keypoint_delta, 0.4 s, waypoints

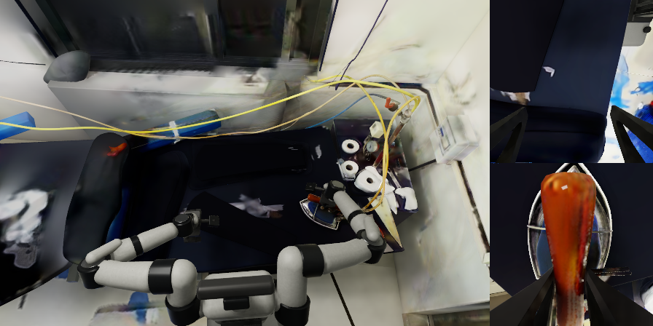R 346 1277 531, -1 100 -5, 37 5 93, 31. L -240 1207 381, 0 100 -2, 8 -2 -100, 89. Camera 1386, -2 86 51, 100 2 0

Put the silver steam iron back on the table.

R499497512514503538490498479 L500500500500500504500500496
